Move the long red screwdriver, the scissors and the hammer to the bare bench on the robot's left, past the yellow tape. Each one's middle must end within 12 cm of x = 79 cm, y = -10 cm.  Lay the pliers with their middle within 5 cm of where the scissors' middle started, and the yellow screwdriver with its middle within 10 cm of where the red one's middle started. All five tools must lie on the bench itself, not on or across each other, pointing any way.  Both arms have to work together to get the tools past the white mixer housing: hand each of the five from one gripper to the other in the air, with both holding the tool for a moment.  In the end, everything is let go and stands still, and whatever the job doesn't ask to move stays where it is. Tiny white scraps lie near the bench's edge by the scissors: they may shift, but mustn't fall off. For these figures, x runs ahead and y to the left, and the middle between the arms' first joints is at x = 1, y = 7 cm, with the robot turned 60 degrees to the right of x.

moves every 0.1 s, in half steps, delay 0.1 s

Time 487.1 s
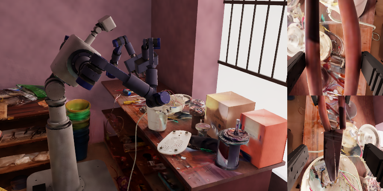C520 R503621684506579561587465536055e511633589 L496635708542589485415533459054e436629776

R501516507500504500492
R502534516500504500500
R501550524502504501500
R501546524
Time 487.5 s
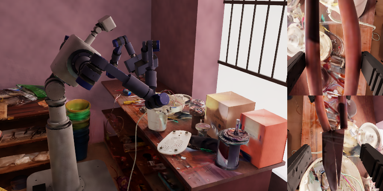C520 R503628687508579561588465533049e509636588 L496635708542589485415533459054e436629776

R502536522500502500500
R501522513
R501512507
R500506504500500500460
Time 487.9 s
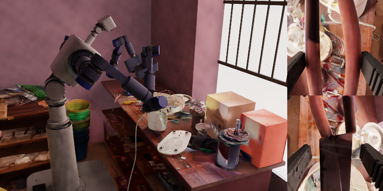C520 R504633690509579561588465532049e507639588 L496635708542589485415533459054e436629776

R500502500500500500460
R500500500500500500466
R500500500500500500469
R500500500500500500469
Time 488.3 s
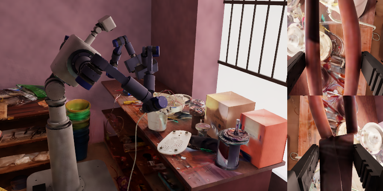C520 R503633690509579561588465532033e506640588 L496635708543589485415533459054e436629776

R500500500500500500469
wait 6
L500500500500500500524
L500500500500500500524
L500500500500500500518
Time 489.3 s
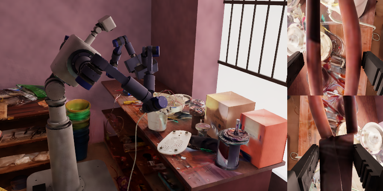C520 R503634690508579561588466533033e506640588 L496635708543589485415534459075e436629776

hold
hold
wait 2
L496496505
L493492508
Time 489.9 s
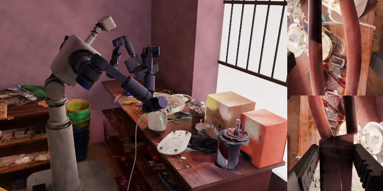C520 R503634690508579560588466533033e506640588 L496634708543589484415534459076e436629776

R505500493501502503490 L483484521498496499500
R509498484 L474480533497492501500
R526496457506510507490 L467500549492476503500
R542496433510516513490 L462518562485462505500
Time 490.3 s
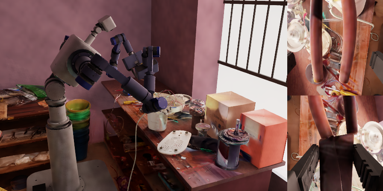C520 R506633686508578563590467529033e506642583 L491631715544588485420532450076e433631779

R558496411514522514490 L463540569483454506500
R567492398516528515490 L464554572480448507500e437554543
R572494393514534512490 L465558570479448509500e433550544
R572492391515538510490 L467556571482448508500
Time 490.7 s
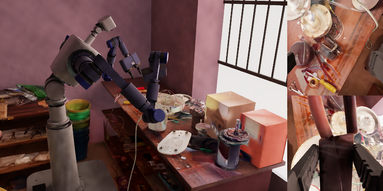C520 R520631666514571569597475506033e504649565 L483641730545589489444518419076e422642786

R571492395513536510490 L464558572480446507500
R567494400513534510490 L464562574480446507500
R570492397513536510490 L468570573485452505470
R572494391513538512490 L471574572490458504470e407540533
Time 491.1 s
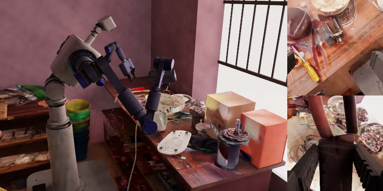C520 R535629643528565570596484476033e500653546 L477654746545589494480504402064e404653792

R568500392511538509490 L472584579495458502482e394536532
R565508393510536508490 L474592586498460499494
R554532394505534504490 L471598587500462500500
R542554396497532501490 L471600587500462500500
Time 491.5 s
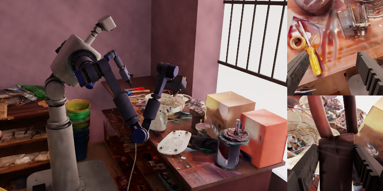C520 R549631620544562565586492450033e490657531 L472672764545589506511501401047e383661797

R535572398492530499490 L477582573500468500500
R532580401490530498490 L479568558499476502500
R525586402489528500490 L488542536500486500500
R525584402489528500490 L492524520500492500500e480508492
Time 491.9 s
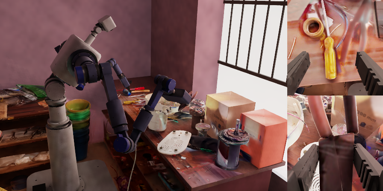C520 R556647598557565550573488433033e474664521 L468687777543589514530500405047e368664798

R515586411491528505490 L497510507e493508491
R506588421494526509490
R496592431497522514490
R487594436500522517490
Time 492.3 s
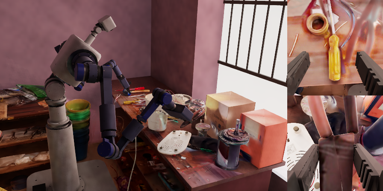C520 R558667580561571534559487421033e458668516 L467688778543589514532500405047e365665797

R485592440501522518490
R482592443501522520490
R485588446501520520490
R485584451501518518490
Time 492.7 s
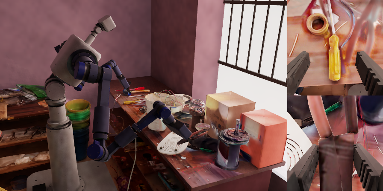C520 R556686567555580525547495412033e447671516 L467688778543589514532500405047e365665797

R490580461503516514490
R495578470502512512490
R500568485500506506490
R505558498
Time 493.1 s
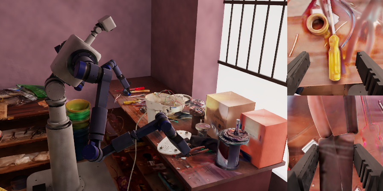C520 R555702560551584520538499408033e441672518 L467688778543589514532500405047e365665797

R504544502
R502532501
R502518501
R499508502
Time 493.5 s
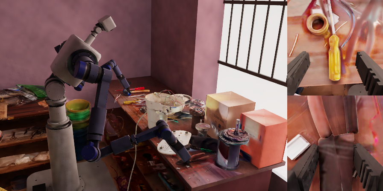C520 R556710561551584520538499408033e439673519 L467688778543589514532500405047e365665797

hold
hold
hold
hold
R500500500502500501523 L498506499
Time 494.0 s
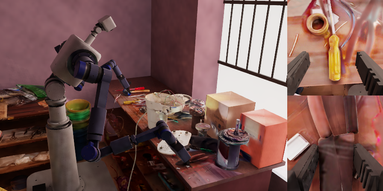C520 R555710561551584520538499408033e439673520 L467688778543589514532500405047e365665797

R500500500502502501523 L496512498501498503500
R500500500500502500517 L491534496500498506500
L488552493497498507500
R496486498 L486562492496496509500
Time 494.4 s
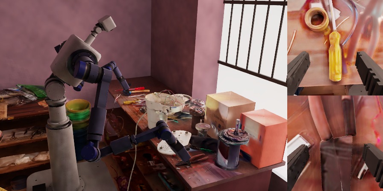C520 R556710561551584521538500407054e439673519 L466694777540591515533501405047e364666795

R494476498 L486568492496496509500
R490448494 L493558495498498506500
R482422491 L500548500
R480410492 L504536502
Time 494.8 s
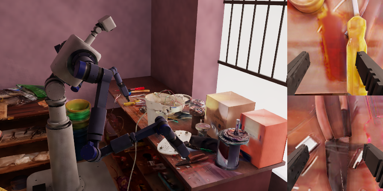C520 R553699560551583521537501407054e440672518 L464705776535592514535501406047e361667794

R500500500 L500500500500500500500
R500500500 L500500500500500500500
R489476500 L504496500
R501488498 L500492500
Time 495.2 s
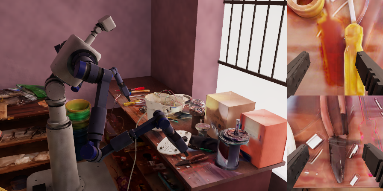C520 R552693560551583521538500408054e442671516 L466704777537592514535500406047e361667794

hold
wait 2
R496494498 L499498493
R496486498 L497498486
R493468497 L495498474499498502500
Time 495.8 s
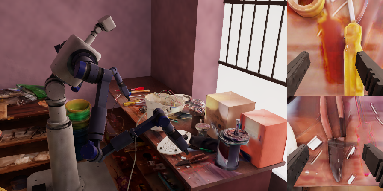C520 R551692560551584521538500407054e443671515 L466703776537592514535501406047e362667793

R489454495 L493496465498498504500
R493466495 L495504470
R497480497 L500514478499498502500
R498490499 L502528490
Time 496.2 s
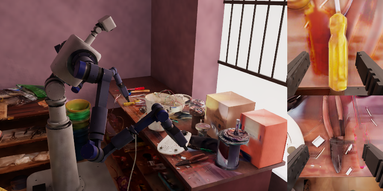C520 R549686559551584521538500407054e444670514 L465704770535592514536500407047e363669790

L503536499
L502530501
L502520501
L500510500500500500460
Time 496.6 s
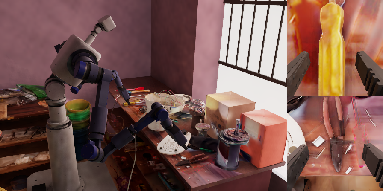C520 R549685559551584521537500407054e445670514 L466710769535593514536500407047e363669789

L500502500500500500460
L500500500500500500467
L500500500500500500475
L500500500500500500475
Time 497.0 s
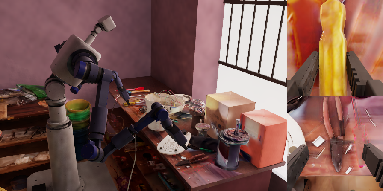C520 R549685559551584521537500407054e445670514 L465711769535593514536500407026e362670789

L500500500500500500475
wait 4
R502494505501498498500 L500494500
R506488513499496497500 L500488500
R519468538499488491500 L500468500
R530448560500482485500 L499450497
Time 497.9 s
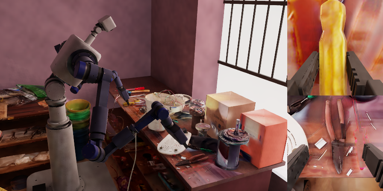C520 R551682563553582523541499409054e449669514 L464708769534593514536501407026e364669789

R540432577498476478500 L504430491500504500490
R546422588497472475500 L509414482501506498490
R542418593499472476500 L521408470502512496490
R537416595501472477500 L526408457502518496490
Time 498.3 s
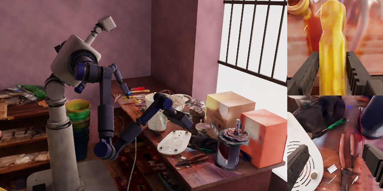C520 R560666581560572533557489419054e462666515 L466691765536593513531501405026e374668789

R514416592504472484500 L535398445500520494490e592490475
R495414593506470491500 L538392438500524494490e605482469
R476412592510470497500 L540396434503532493490
R461410590513470501500 L542402435506538491490
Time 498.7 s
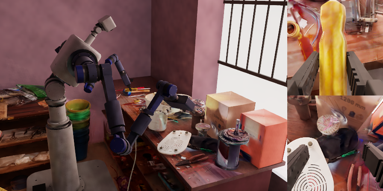C520 R560647602556566550573488433054e478661520 L474669752541591506512501401026e393663785

R457414590511470500500 L539414436508546490490
R453416593510468502500 L539422436509554489490
R450432592504468500486 L539426436509556489490
R447448588498470495486 L539428436511558489490
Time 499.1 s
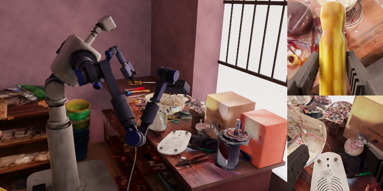C520 R549630621542563566587492452048e493654528 L482652738548588494473508404026e410654785

R435468597490466492493 L536432437511560489490e561442510
R426478604486460488500 L536434437511558489490e557442508
R422482607484460487500 L536448443515554491490
R420486608484460487500 L533462446516552492490
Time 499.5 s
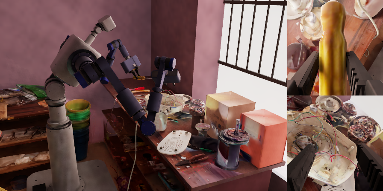C520 R533625643528567569596481479042e504647543 L490639725548585480434520427026e422643785

R420486608483460484500 L533472446516554493490
R420486608483460484500 L533478444517556494490
R418486607484460487500 L528482451517548494490
R418488605484462487500 L524484458515540495490
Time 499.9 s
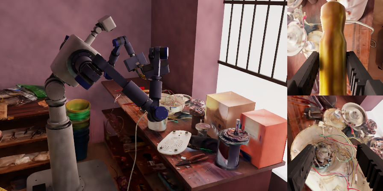C520 R516623666515573566595470512042e512639565 L497634713542586473413531463026e430633784

R430488592486466488500 L515488474510526497490
R440490579487470490500 L508492486503512497490
R460494551491482494500 L504498495
R479496526497490497500
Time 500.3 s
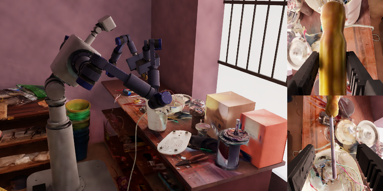C520 R503621683507578562587466534042e514631583 L499633709541587471409535476026e433629782

R494498510
hold
hold
hold
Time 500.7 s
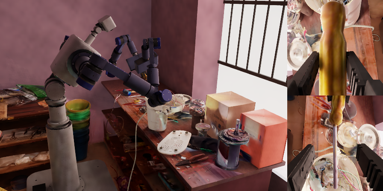C520 R503621683506579561587465536042e513630585 L499633709541587471409535476026e434629782

R500506504500502500491
R501512509500502500491
R503530519500502500495
R506546528
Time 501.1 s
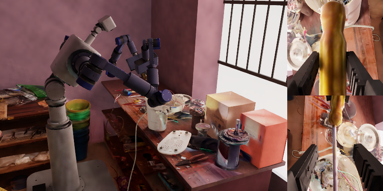C520 R503624686507579561587465535034e512632586 L499633709541587471409535476026e434629782

R504542528
R504534523500502500500
R500522515
R499512508
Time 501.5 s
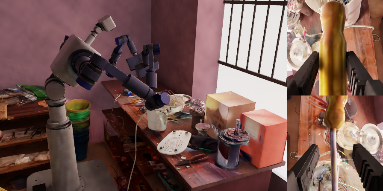C520 R504631690508579561587465534034e510635586 L499633709541587471409535476026e434629782

R501504503500500500467
R500500500500500500467
R500500500500500500481
R500500500500500500495
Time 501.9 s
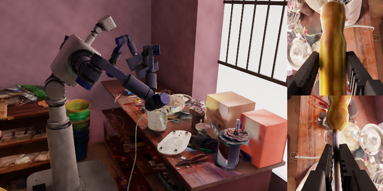C520 R504632691508579561587465534006e510636586 L499633709541587471409535476026e434629782

R500500500500500500495
R500500500500500500495
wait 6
L501500498500500500524
L500500500500500500524
L500500500500500500517
hold
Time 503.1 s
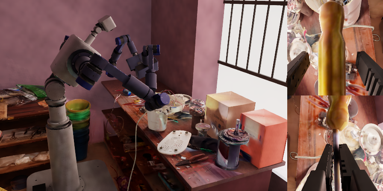C520 R504632691508579561587465534006e510636586 L499633709541587471409535476049e434629782

hold
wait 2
L495490507
L488482514
R505500493501502503495 L476466533
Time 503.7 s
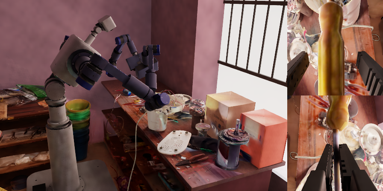C520 R504632691508579561587465534006e510636585 L498631710540587471409535477049e433628784

R510498487 L466454551
R528498457506510507495 L467464554
R542496433510518513495 L469478550
R558494411514526514495 L479488535
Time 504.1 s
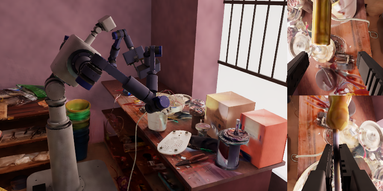C520 R509631683508577564591469526006e509640577 L490624721540587471409535477049e432626789

R568492396516530515495 L487494521
R575496386516536515495 L494498509
R579496379516542513495
R576494382515540510495
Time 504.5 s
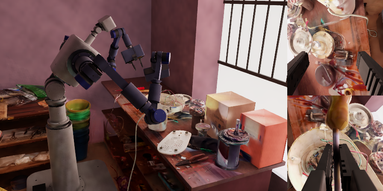C520 R525629659518569570598478496006e506646555 L489623724540587471409535476049e430626791

R574494387513538510495
R573496389513538510495
R571496389515538510495
R564508390511538509495
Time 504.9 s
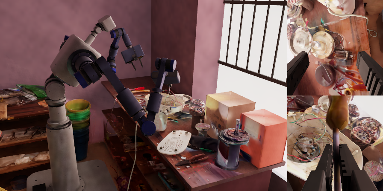C520 R541627635533563570593489466006e499651535 L489623724540587471409535477049e430626791

R560520390506536507495
R546544391498532504495
R534564395494530500495
R527580392490532498495
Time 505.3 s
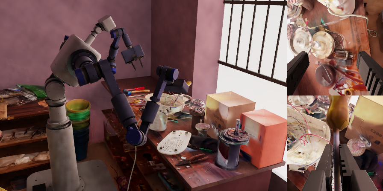C520 R551636612548563560582491444006e486655519 L489623724540587471409535477049e430626791

R524590389488532497495
R520590392489528500495
R516588396490526503495
R506586399494522509495
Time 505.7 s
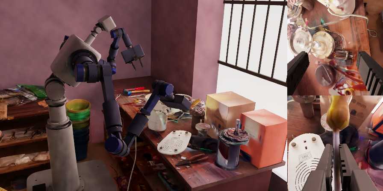C520 R557654588561567543567485428006e466661510 L489623724540587471409535477049e430626791

R498586400499516513495
R491584399501512518495
R485586399502510520495
R490586403502510520495
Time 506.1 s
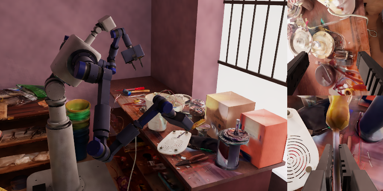C520 R556672566556574537561492421006e450663505 L489623724540587471409535477049e430626791

R494586409503510519495
R510584422500510515495
R521584433497510512495
R524576456497506507495
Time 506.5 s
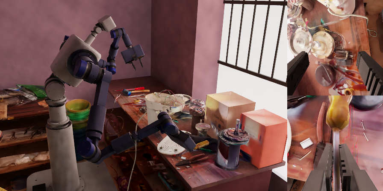C520 R558691549550580533556500417006e443664504 L489623724540587471409535477049e430626791

R527572472498506506495
R523564490
R518558503
R511544505
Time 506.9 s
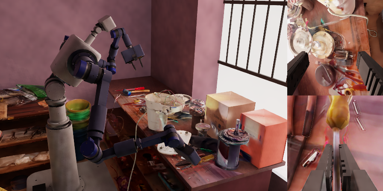C520 R563705546549582531554500416006e444664505 L489623724540587471409535477049e430626791

R505532504
R501516503
R500506500
hold
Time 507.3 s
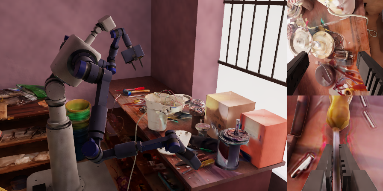C520 R563709546549582531554500416006e444665507 L489623724540587471409535477049e430626791

hold
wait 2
R500502500500500500522
R500500500500500500522
R500500500500500500513
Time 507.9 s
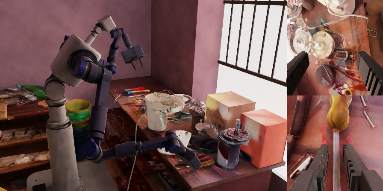C520 R563709546549582531554500416027e444665507 L489623724540587471409535477049e430626791

hold
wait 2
R498486499
R494474498
R484438496501502498500
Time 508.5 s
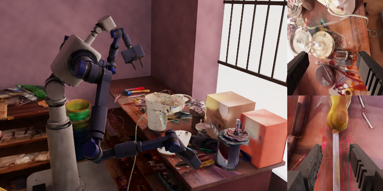C520 R563707546549581531553500415027e443665506 L489623724540587471409535477049e430626791

R476404497502506496500
R470388501503508493500
R464382505505510489500
R472416504504508491500
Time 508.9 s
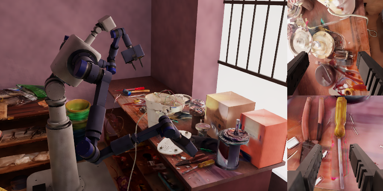C520 R557683546555578530548499412027e441664503 L489623724540587471409535477049e430626791

R484452502502506494500
R493478501
R498494499
hold
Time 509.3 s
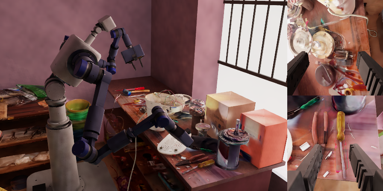C520 R554677547558576529546499411027e440664503 L489623724540587471409535477049e430626791

hold
hold
hold
hold
